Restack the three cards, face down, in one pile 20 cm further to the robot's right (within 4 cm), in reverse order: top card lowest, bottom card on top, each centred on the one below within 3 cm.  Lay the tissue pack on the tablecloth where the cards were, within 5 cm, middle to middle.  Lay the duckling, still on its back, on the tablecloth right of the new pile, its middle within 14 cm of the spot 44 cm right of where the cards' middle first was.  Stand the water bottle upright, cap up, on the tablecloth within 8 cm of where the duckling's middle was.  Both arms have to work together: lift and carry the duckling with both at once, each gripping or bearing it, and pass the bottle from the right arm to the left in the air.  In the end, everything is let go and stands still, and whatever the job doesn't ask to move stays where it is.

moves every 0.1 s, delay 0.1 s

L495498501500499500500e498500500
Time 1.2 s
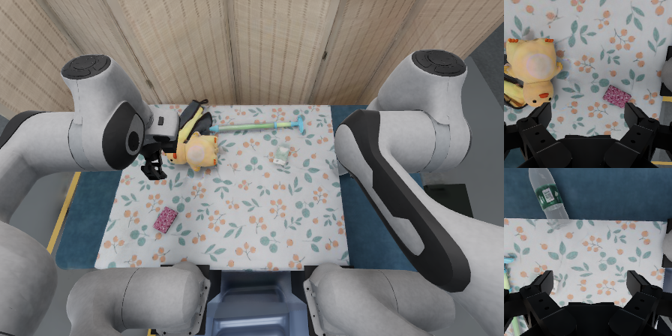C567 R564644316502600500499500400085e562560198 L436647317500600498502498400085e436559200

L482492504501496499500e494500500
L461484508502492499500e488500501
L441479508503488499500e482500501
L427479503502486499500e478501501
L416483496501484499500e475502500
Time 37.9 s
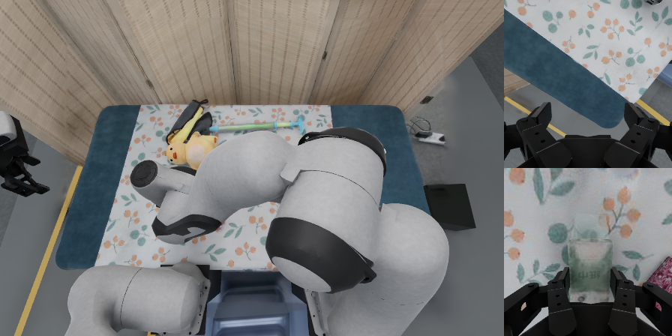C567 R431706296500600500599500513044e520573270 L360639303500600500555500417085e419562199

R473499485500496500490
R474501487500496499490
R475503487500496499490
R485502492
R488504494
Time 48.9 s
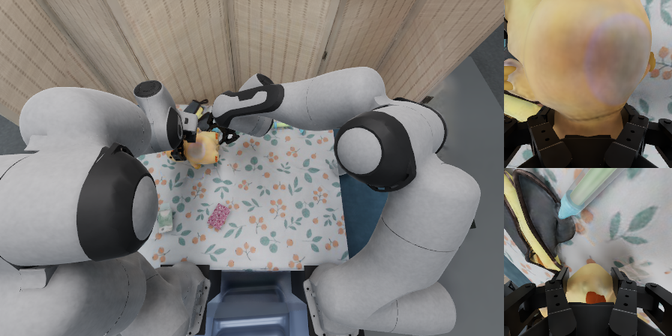C567 R461696365442581492568542440049e557580296 L435693349500600500499500400070e442556261

R524490483 L525490482
R524494482 L526494482
R524496483 L526496482
R525497483 L527497482
R525497483 L527498482
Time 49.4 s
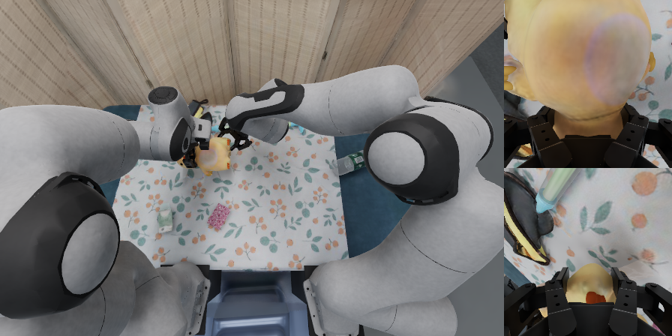C567 R474694356442581492568542440049e564573289 L448692340500600500499500400070e436553253

R525497483 L527498482
R524497483 L526498482
R524497483 L526498482
R525497483 L526498482
R525497483 L527499482
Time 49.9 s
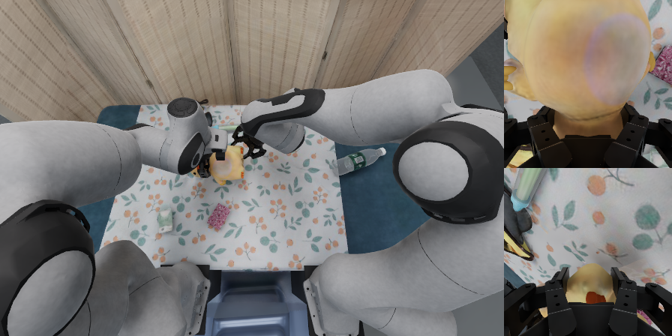C567 R485694348442581492567543440049e569567282 L459692332500600500499500400070e434553248

R525497483 L527499482
R524497483 L526498482
R524497482 L526498482
R524497482 L526498481
R525497483 L526499482
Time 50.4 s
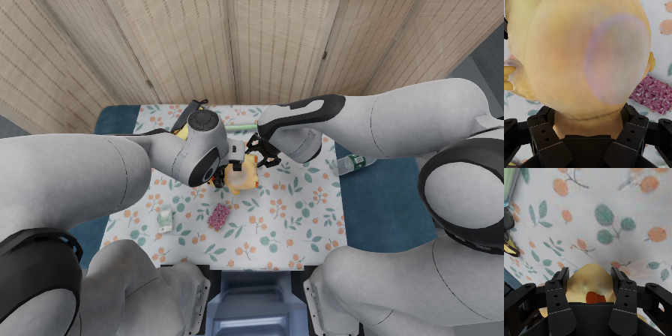C567 R498694339442581492567543440049e571562272 L472692323500600500499500400070e433552245

R524497483 L526499482
R524497483 L526499482
R524497482 L526499481
R524497483 L526499482
R524498483 L526499482
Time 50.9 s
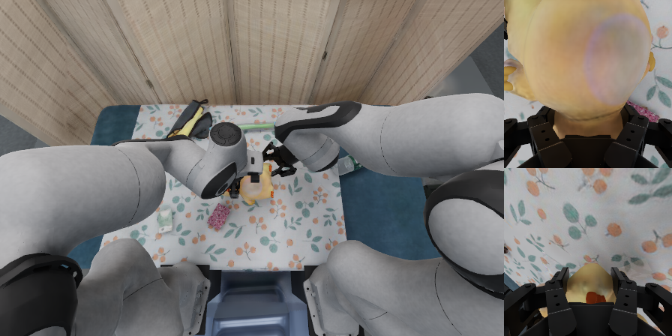C567 R511694330442581492567543440049e566556261 L485691314500600500499500400070e434552244

R524499483 L526500482
R523502483 L525503482
R523504484 L525505483
R521509486 L522510485
R519511488 L521512487
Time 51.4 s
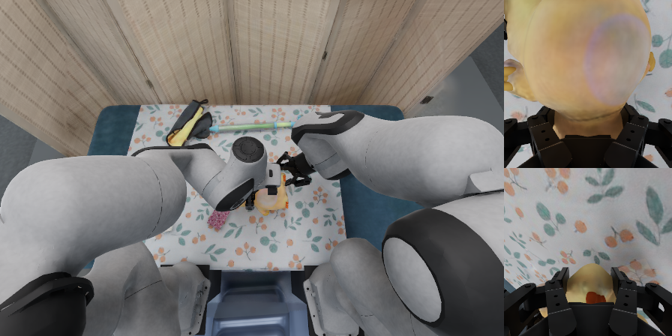C567 R524697321442581492568542440049e558554254 L498694305500600500499500400070e439552244

R510507494 L512508494
R506509497 L508510496
R504511499 L506512498
R505515497 L507515496
R504508498 L506509498
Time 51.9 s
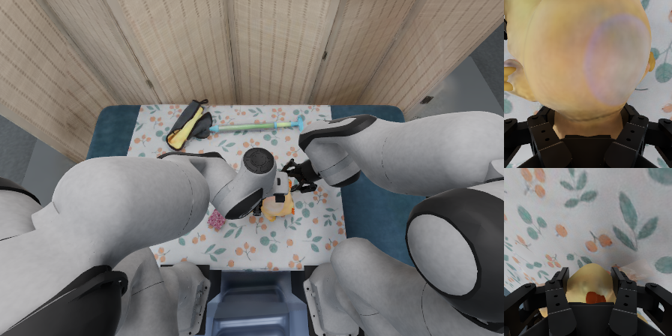C567 R527703318442581492568543440049e565555257 L501700303500600500498500400070e445553247

R501504501 L503505500
R499504502 L501505501
R499507501 L501508500
R500508501 L502508500
R500506501 L502507500
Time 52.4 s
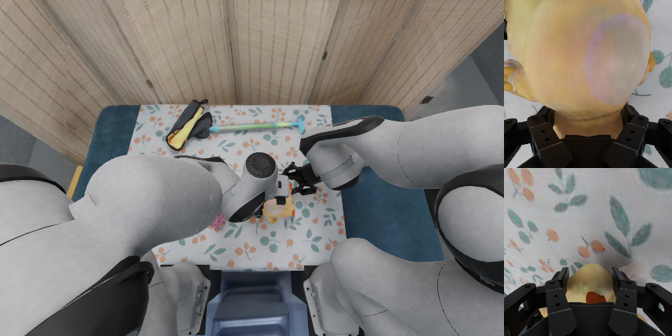C567 R528707318442581492568543440049e574558263 L502704302500600500499500400070e451554250

R500506501 L502507500
R500505501 L502506500
R500502501 L502503500
hold
R500498502
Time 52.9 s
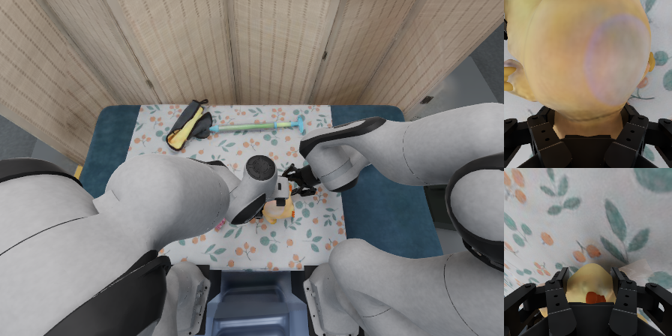C567 R528709318442581492567543440049e578559266 L502706302500600500499500400070e453554251

R500498502
R500498502
R499498501
hold
hold
hold
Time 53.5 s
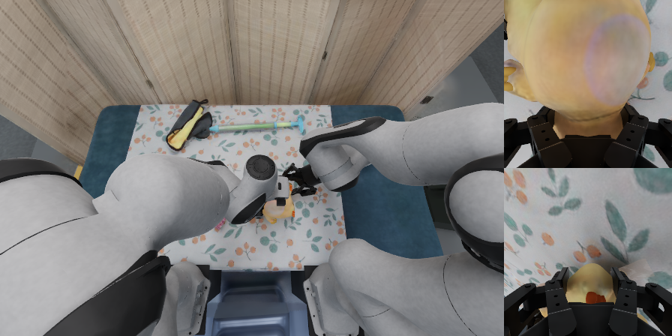C567 R528708318442581492567543440049e577559265 L502706303500600500499500400070e453554251

hold
R499500501500500500519 L501500500500500500515
R499500501500500500519 L501500500500500500515
R499500501500500500519 L501500500500500500515
R501501498500500500513 L501499501500500500509
R509493496500500500505 L500491503
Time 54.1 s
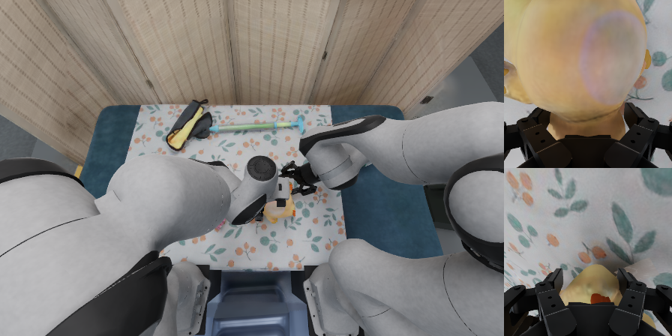C567 R527708319441581493567543439068e574558263 L502706302500600500498500400085e452554250

R516482499 L499483502
R522474502500501498500 L498471501
R521475501499502496500 L498466500
R522483503499503495517 L497470501
R525487506499504495517 L496476502498500500500
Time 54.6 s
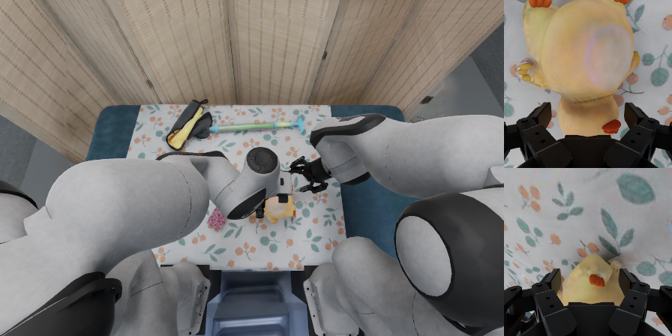C567 R538697321445584495567540437076e557554252 L503692302500600500498500400085e440552244

R529494509499507493513 L494478507497499500487
R531496510498509490505 L492474511497499500487
R528499509498508489500 L489471517496500500491
R525501508498506492500 L486472519494500500500
R519502506499504495500 L489480517495499500500
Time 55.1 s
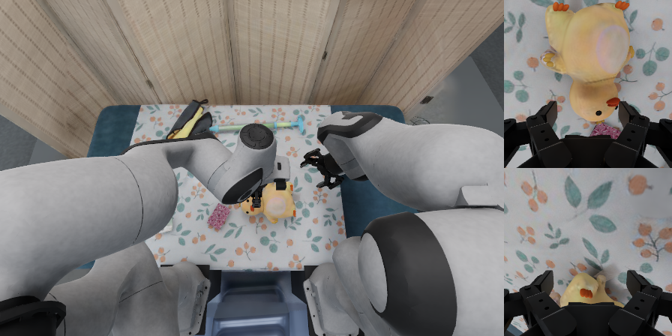C567 R551696326457590499562529427085e551554250 L498680309501600493500493400072e432552241

R520502507499504496500 L489481518495499500500
R521502508498504494500 L488480519495499500500
R519501507498503495500 L487481519495500500500
R520502507499504495500 L487481520496500500500
R522502508499505494500 L488482519496499500500
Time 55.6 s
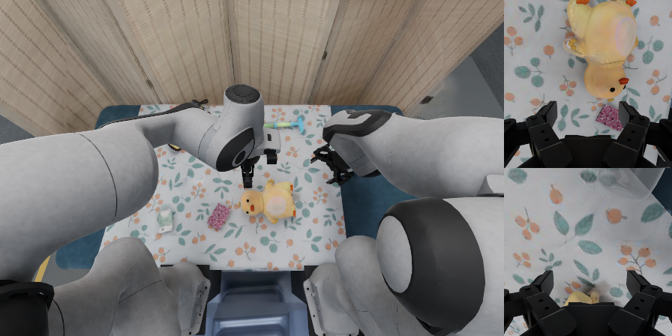C567 R561696330465594501559522422085e557554252 L493670318501599485501485401072e431552242

R519502507499503494500 L488483520496499500500
R518502508499503496500 L487480521495500500500
R523502509499505494500 L488481520495500501500
R520502507499504495500 L488483520496499501500
R519502507499504495500 L487481520496499500500
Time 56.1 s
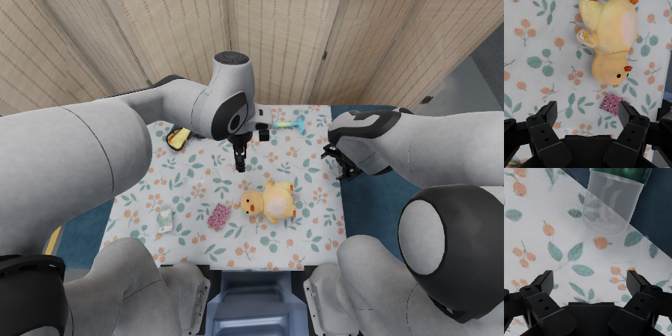C567 R570697334473596502554516418085e563554254 L487661329501598478502478402072e434552245

R522502508499505494500 L487481520495499499500
R521501507499503494500 L487482520496500500500
R519502507499503496500 L487481520496500500500
R522501508499505495500 L488481520496499500500
R519502507499504495500 L487482519496499500500
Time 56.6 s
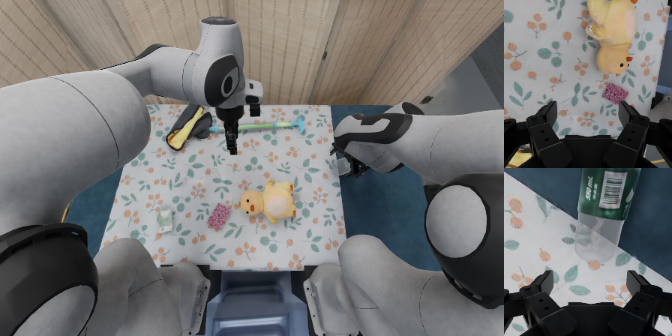C567 R580697338482598502549510413085e571555255 L481651339502596471503471404072e439553250

R519502507499504495500 L485480521496500500500
R521502508499504494500 L488480520495500500500
R519501508499503494500 L487482520496499500500
R519503508499504495500 L487481520495499501500
R519502507499504495500 L488483517496499500500
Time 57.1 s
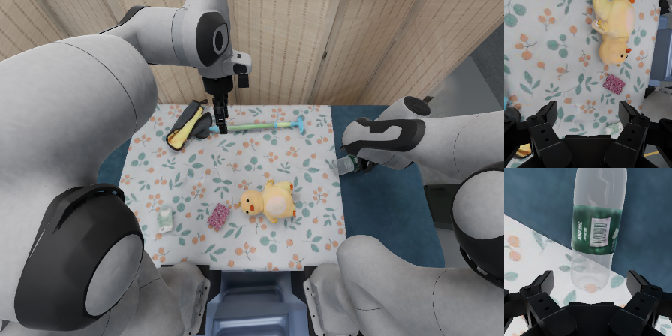C567 R589698341490599502543506410085e578556257 L476643347502594465504465406072e445555257

R519501508499504495500 L487481519496499500500
R511501504499502497500 L491489512
R508501503499501497500 L494492507498500500500
R507501502499502497500 L494493508498500500500
R511501503499502498500 L492490510
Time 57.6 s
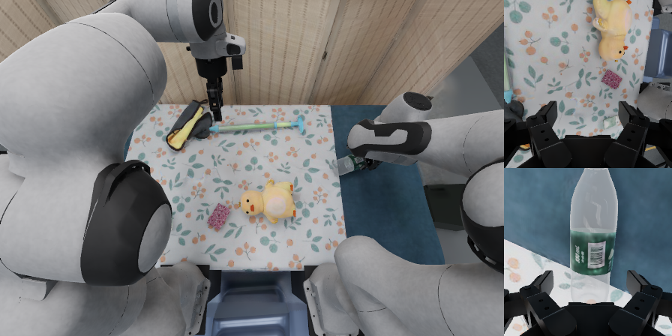C567 R595698344496600501539502408085e581557259 L472637353502592461505461408072e449557263

R509502503500501498500 L493491509498500500500
R507502503 L495494506
R505501502500501498500 L495495506498499500500
R505501501 L494494506
R507501502499501498500 L494494505
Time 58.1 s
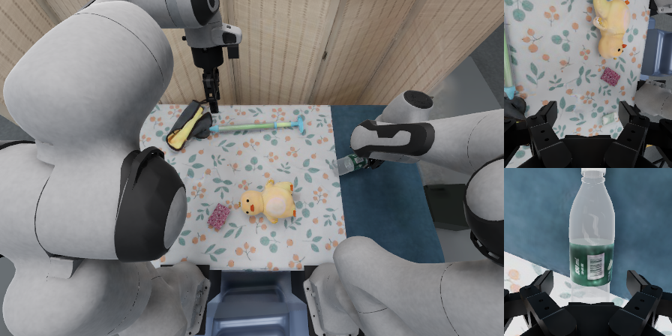C567 R598698345499600501537501407085e583558260 L470634357503591459505459409072e452559267

R506501502 L495494505499500500500
R503501501 L496497503
L497499502
L498499500
L498499500
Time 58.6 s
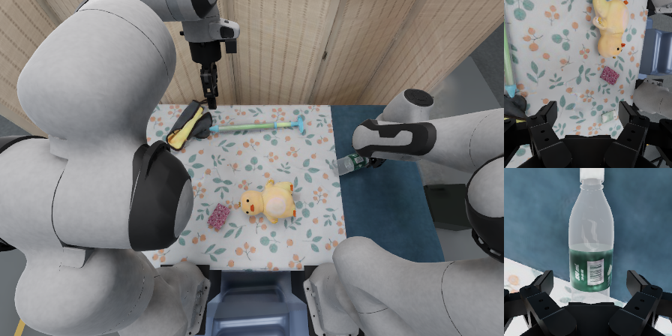C567 R599698346499600500536500407085e584559260 L470633358503591458505458409072e453560268

L498499500
L498499500
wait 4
R500508500
R500516500
R500521500
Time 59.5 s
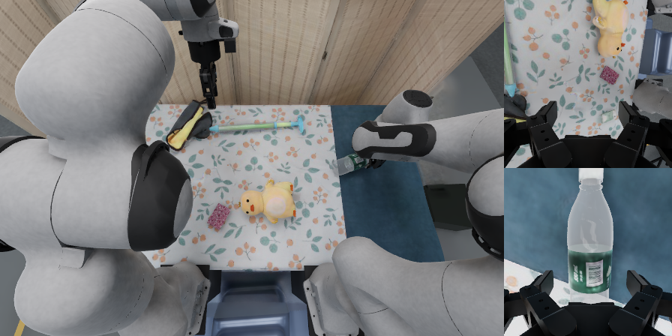C567 R599703345500600500537500407085e586560262 L469633358503591458505458409072e453560268

R501518501
R502512501
R500506501
R500505501500499500500
R501506501
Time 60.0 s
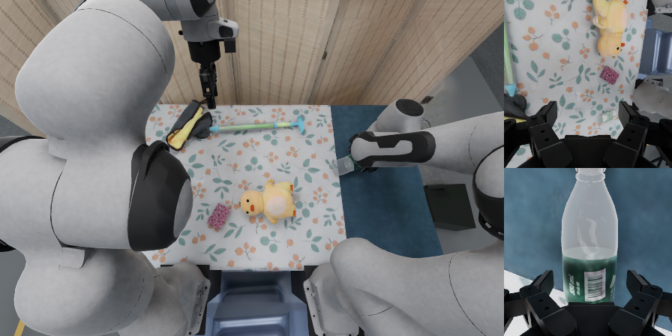C567 R599707345500600500537500407085e590563265 L469633358503591458505458409072e453560268

R500508501
R501508501
R501507501
R500506501
R501504501500500500460
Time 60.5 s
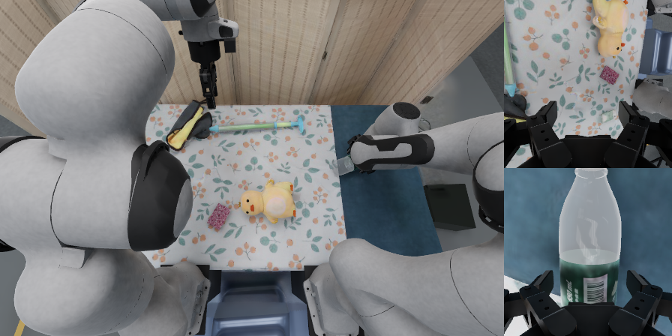C567 R599712345500600500537500407083e592564267 L469633358503591458505458409072e453560268

R501500502500500500460
R501499502500500500460
R500499501500500500460
R500500500500500500460
R500500500500500500460
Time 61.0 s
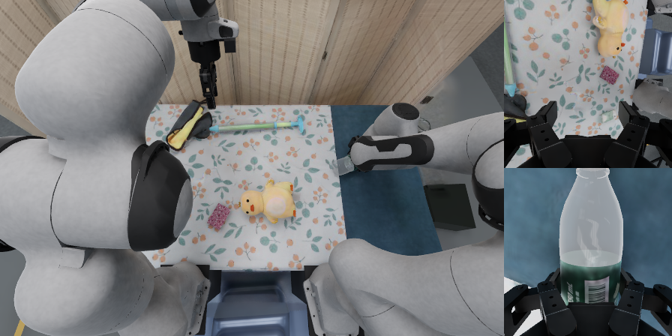C567 R599711345500600500538500407059e593565267 L469633358503591458505458409072e453560268

R500500500500500500460
R500501500500500500460
R500488500501499500490
R500475500 L500501501
R497464499503496497490 L501501501
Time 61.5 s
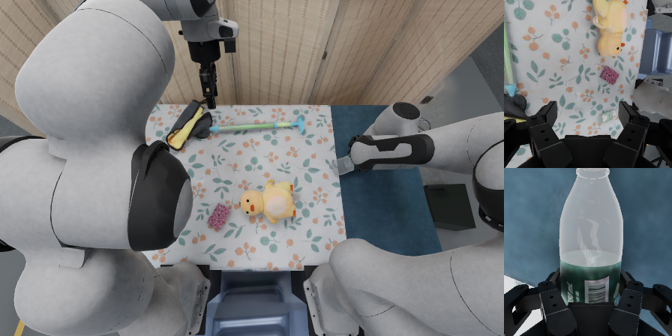C567 R599708346499600501538501408059e589563265 L469633358503591458505458409072e453560269

R493464498505493495490 L501501502
R484472499506494496490 L502501502
R482477499505495498490 L502501502
R479482501506493497490 L502501502
R477485501509491495490 L502501503
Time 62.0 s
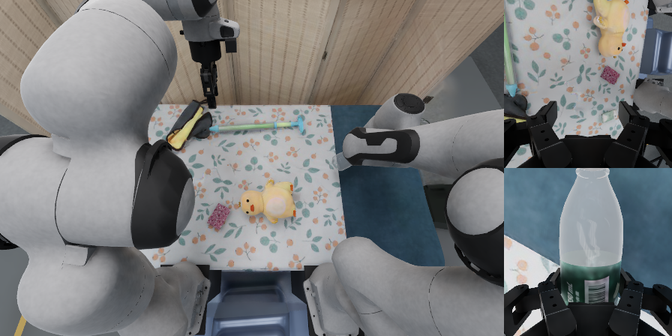C567 R591693347506599513551508414059e571555255 L470633359503591458505458409072e454561269

R474490499510490493490 L502501503
R472492499510490493490 L503501502
R471493501509492495490 L503501502
R472493501508493496490 L502500503
R472494501506493496490 L502501503
